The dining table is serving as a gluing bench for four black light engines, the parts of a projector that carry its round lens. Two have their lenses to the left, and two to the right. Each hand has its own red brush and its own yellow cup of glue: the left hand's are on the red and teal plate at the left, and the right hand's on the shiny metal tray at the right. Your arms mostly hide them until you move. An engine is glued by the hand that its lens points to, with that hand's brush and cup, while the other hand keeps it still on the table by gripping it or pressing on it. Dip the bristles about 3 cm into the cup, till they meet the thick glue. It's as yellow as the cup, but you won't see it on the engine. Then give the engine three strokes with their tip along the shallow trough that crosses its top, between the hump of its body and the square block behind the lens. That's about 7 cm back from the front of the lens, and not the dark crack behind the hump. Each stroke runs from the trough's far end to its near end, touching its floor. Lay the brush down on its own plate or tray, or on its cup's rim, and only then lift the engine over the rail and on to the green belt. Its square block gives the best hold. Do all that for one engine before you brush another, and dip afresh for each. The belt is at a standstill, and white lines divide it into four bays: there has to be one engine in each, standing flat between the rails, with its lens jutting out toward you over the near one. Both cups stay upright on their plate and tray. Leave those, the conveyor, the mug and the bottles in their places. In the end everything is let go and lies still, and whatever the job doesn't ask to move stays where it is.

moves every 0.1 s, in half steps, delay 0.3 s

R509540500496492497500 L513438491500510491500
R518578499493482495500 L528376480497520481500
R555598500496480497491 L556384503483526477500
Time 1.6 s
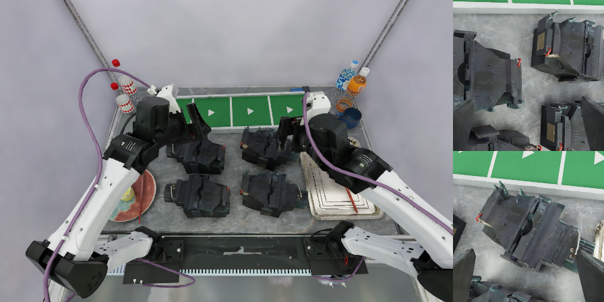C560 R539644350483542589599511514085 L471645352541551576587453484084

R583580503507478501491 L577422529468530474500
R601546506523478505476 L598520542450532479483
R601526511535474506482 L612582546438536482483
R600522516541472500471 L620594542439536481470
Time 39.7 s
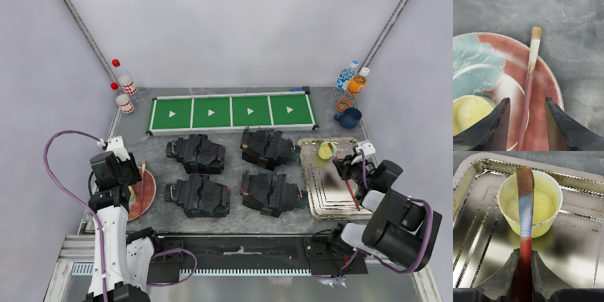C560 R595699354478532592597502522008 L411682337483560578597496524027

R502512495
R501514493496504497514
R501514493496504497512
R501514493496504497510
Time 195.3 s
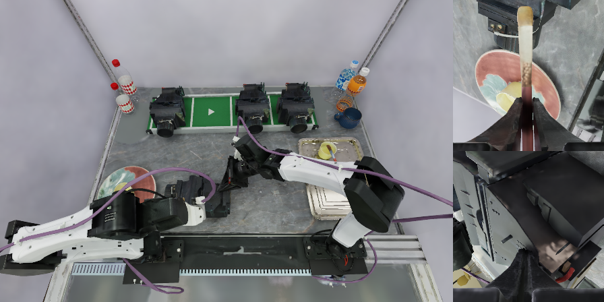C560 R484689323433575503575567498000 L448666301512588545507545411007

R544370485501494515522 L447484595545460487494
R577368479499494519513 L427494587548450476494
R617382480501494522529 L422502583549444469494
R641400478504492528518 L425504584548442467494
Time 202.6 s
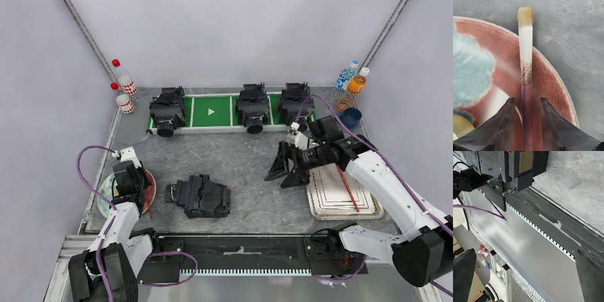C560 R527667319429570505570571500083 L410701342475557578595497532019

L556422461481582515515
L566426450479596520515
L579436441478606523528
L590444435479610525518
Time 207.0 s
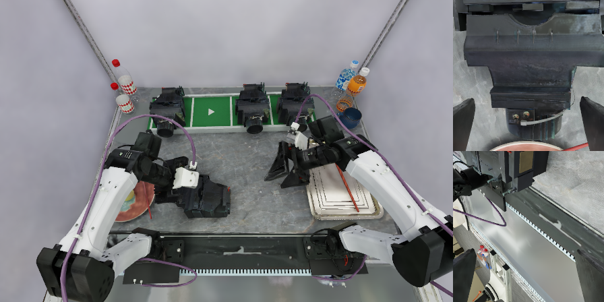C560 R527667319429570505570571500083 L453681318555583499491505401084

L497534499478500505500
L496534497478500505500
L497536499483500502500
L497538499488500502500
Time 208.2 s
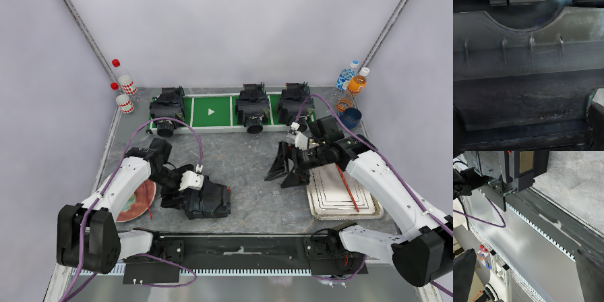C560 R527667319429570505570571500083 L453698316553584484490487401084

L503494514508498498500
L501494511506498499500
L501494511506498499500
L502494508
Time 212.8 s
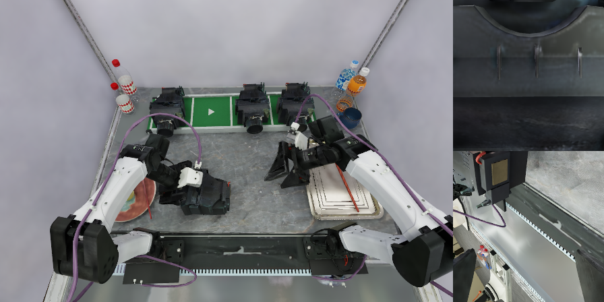C560 R527667319429570505570571500083 L453689318552585490492493401079

L504500503
L505500502
L504500503
L504500503
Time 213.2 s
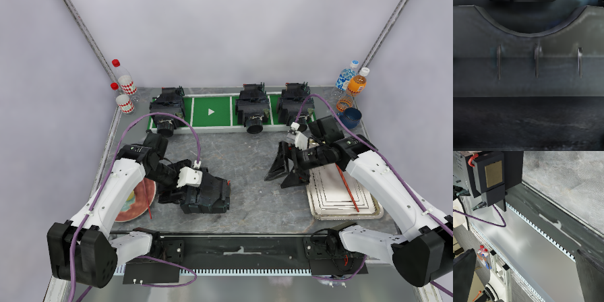C560 R527667319429570505570571500083 L453688318553584490492494401079

L504500503
L504500503
hold
hold
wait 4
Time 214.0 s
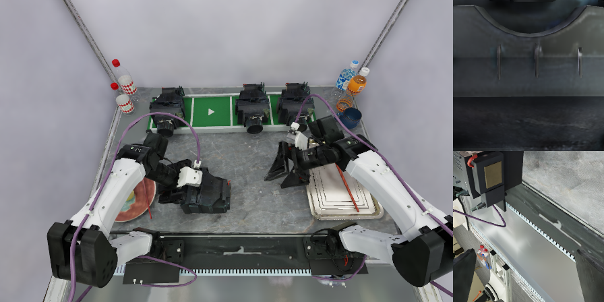C560 R527667319429570505570571500083 L454689318553584490492493401079

L501496515501486502490
L505494529503470501490
L509486550504448503490
L512480564506432503490
L513472575509416504490
L509466584510406506490
L507460589513398507490
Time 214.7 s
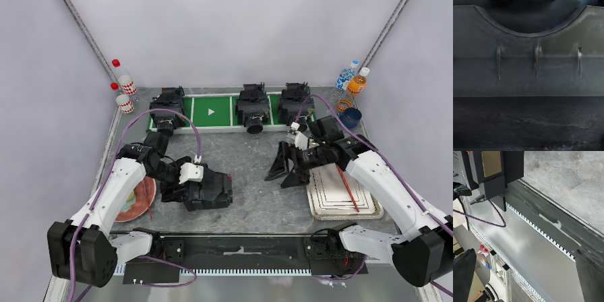C560 R527667319429570505570571500083 L456687320555584497507491401079

L506454595516394505490
L506450599518392504490
L505450602518390504490
L505448606520388503490
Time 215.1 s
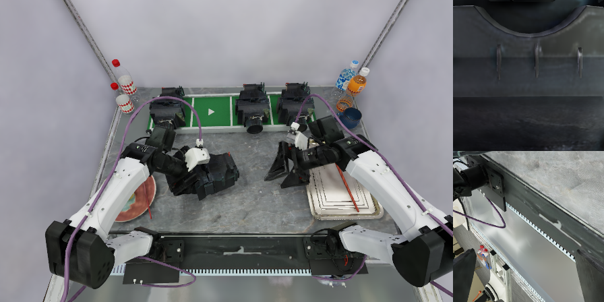C560 R527667319429570505570571500083 L460684327549586515545490411079

L507448610522388502490
L508438616524388498490
L509428622528390496490
L515432642529398495490
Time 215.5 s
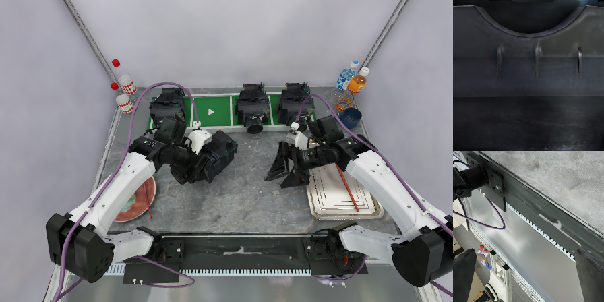C560 R527667319429570505570571500083 L464679336536587533578491438079

L517444652526406497490
L513472666521424500490
L507492672518440504490
L499494669520458507490
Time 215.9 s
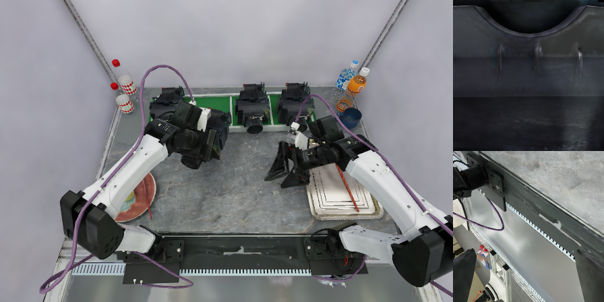C560 R527667319429570505570571500083 L472672351521586547596490474079

L485488670521468509490
L475490664522476511490
L474498657521480514490
L471522627513484516490
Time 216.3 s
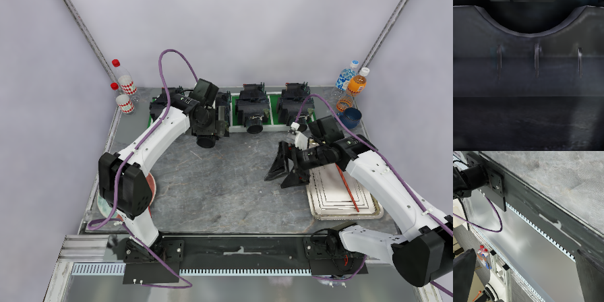C560 R527667319429570505570571500083 L479676373514587548599488491079

L469542603506486519490
L465534569506490519490
L462514548510490518490
L460486535515492515490
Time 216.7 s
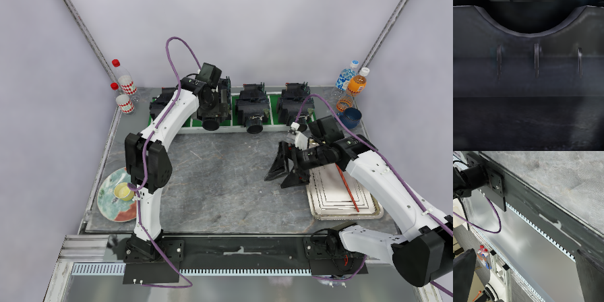C560 R527667319429570505570571500083 L481681392512587548599489497079

L463464536521492514490
L465462540523492513490
L465462540523492513490
L464464538523492513490
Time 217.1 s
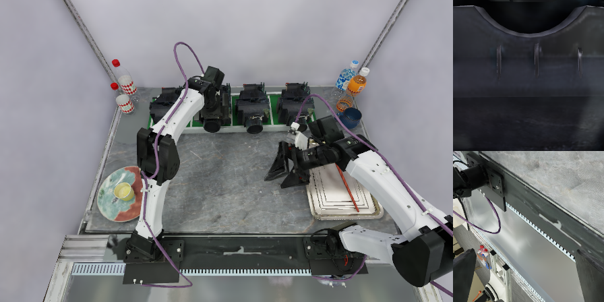C560 R527667319429570505570571500083 L481688393509590543600491497079

L464464538523492513490
L465466537520490512490
L471468534520490512490
L479470528518492508490
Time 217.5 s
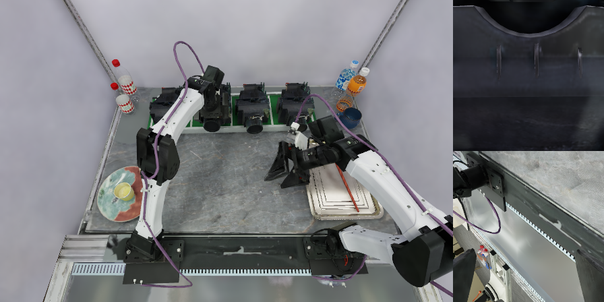C560 R527667319429570505570571500083 L480687394509589544600492497079

L487478518513494507490
L492486507507498505490
L496488500
L499490498
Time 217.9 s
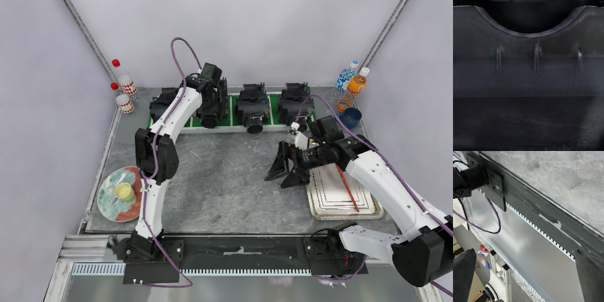C560 R527667319429570505570571500083 L477685398504586550600496499079

L501490497
L503492496
L503492496
L503496496
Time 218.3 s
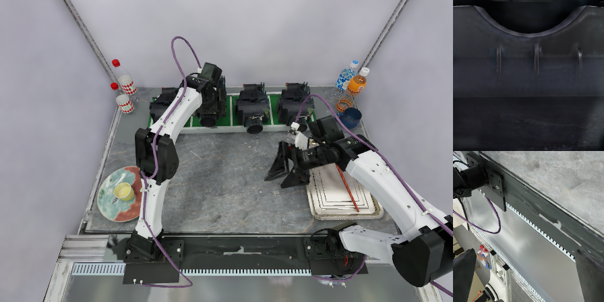C560 R527667319429570505570571500083 L476685398502586551600498500079

L503500496
L503504496
L503506496
L503506496
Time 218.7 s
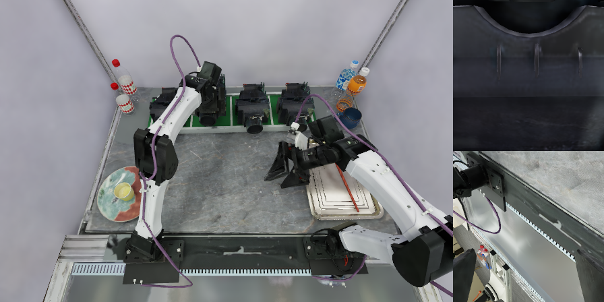C560 R527667319429570505570571500083 L476683398502585553600497500079

L503506496
L503506496
L503506496
L503506496
L503506496
L504530498
L502554499
L502572499
L504572503
L507554510504500495490
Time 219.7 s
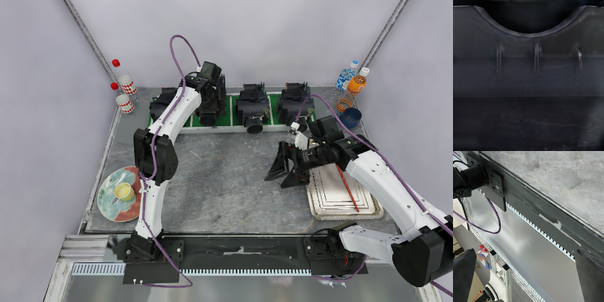C560 R527667319429570505570571500083 L476685398502585552600498500079

L509540516509500495490
L508530514509500495490
L504530507505500497490
L504526503
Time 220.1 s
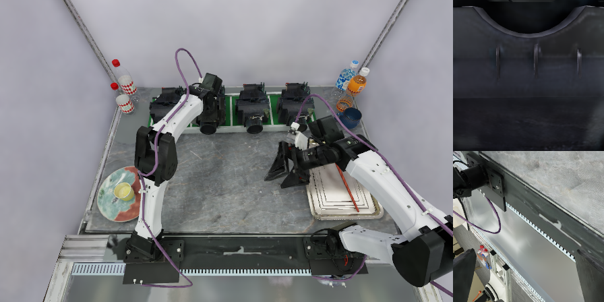C560 R527667319429570505570571500083 L476696397501587550600498500079

L502522499
L501520497
L500518496
L500518496496500500514
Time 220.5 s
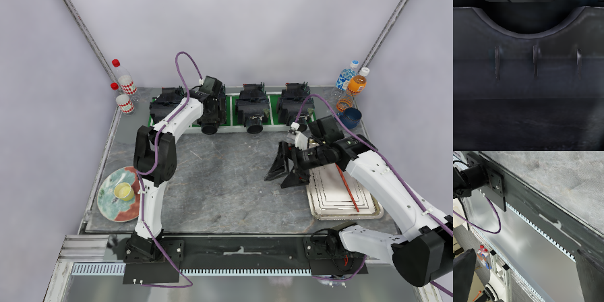C560 R527667319429570505570571500083 L476698398503585553600497500079

L500518496496500500506
L500518496497500499506
L498520492
L495522487492500502500
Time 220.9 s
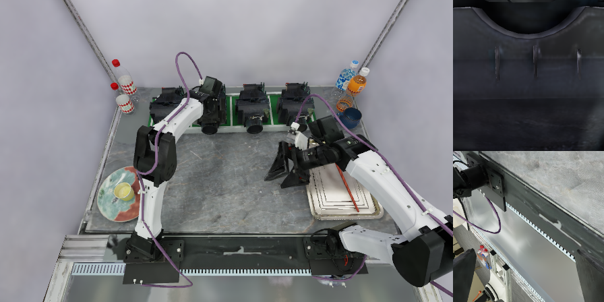C560 R527667319429570505570571500083 L476697399503584554600496500082

L495520487492500502500
L496516488492500502500
L494518485492500502500
L495520482490500503500
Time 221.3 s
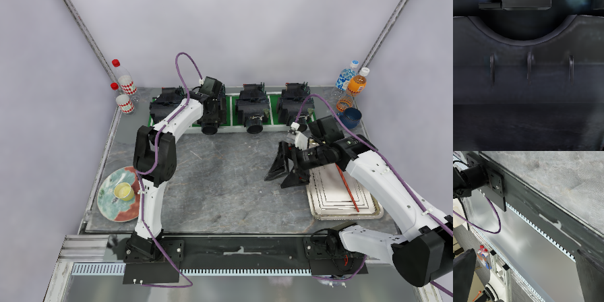C560 R527667319429570505570571500084 L477698399503584555600496500083

L493508470488500504500
L492494461487498505500
L492454443488498504500
L494416430490498503500
L493386424493496504500
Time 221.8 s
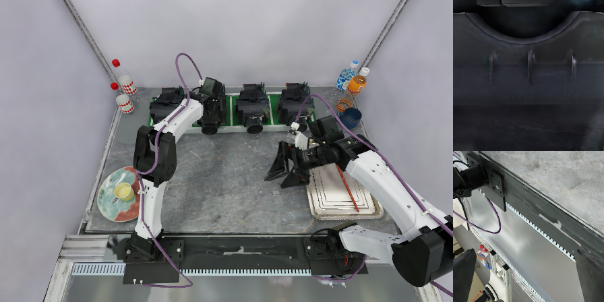C560 R527667319429570505570571500084 L476698398503584553600497500083

L496370418495496503500
L499378410499496503500
L496392400501496502500
L493426413
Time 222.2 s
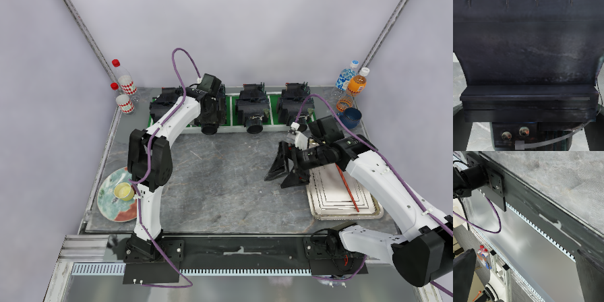C560 R527667319429570505570571500084 L476685389503586551600497499083

L491460430498494501500
L490496460495492503500
L488522477492492507500
L488522491494492506500
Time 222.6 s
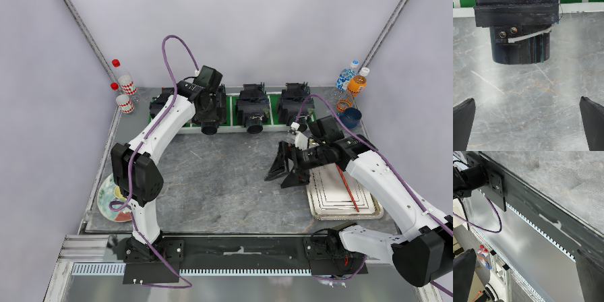C560 R527667319429570505570571500084 L478667377507583555600494496083

L490516494496494505500
L491512496496494505500
L492508498497494504500
L495508498497496504500
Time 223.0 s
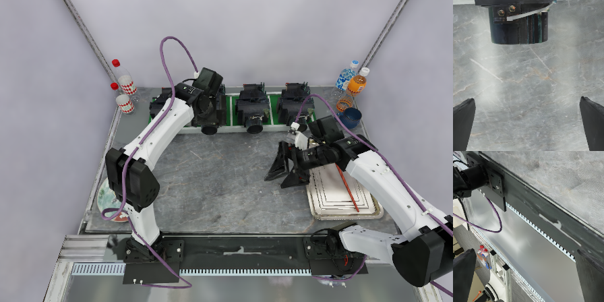C560 R527667319429570505570571500084 L478669374505584553600495497083

L495508498
L497506499
L499506498
L500506500
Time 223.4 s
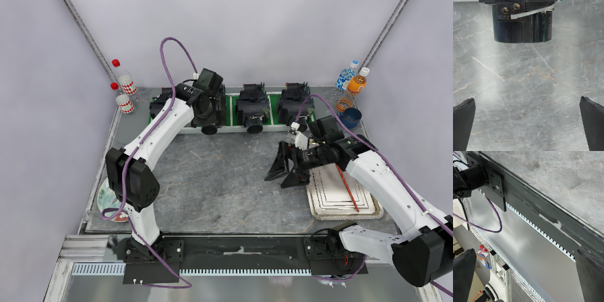C560 R527667319429570505570571500084 L477669374504585553600496499083

L501504502
L501504502
L503504501
L503504501
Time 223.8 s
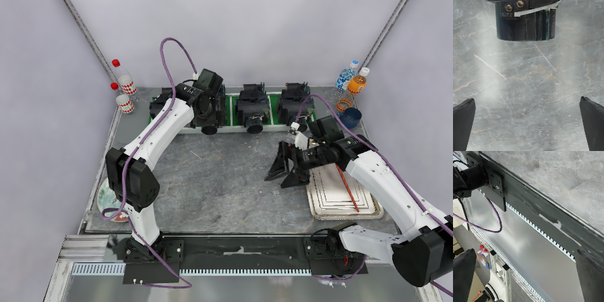C560 R527667319429570505570571500084 L476669374503585553600497500083

L501504502
L502504504
L501504502
hold
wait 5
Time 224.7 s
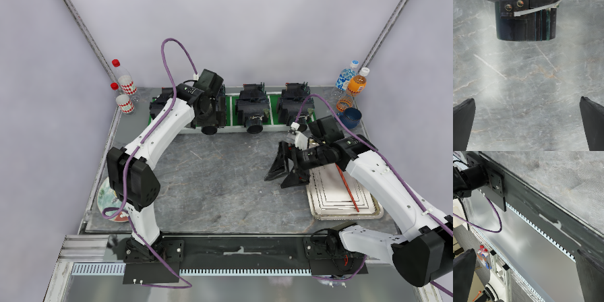C560 R527667319429570505570571500084 L476670374503585552600497500083

hold
hold
hold
hold
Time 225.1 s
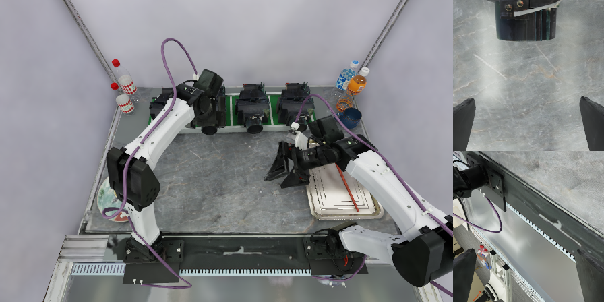C560 R527667319429570505570571500084 L476670374503585552600497500083

hold
hold
hold
hold
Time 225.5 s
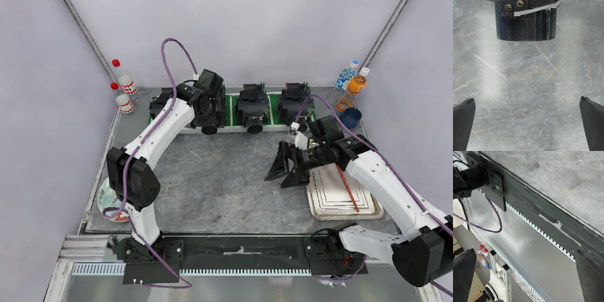C560 R527667319429570505570571500084 L476670374503585552600497500083

done
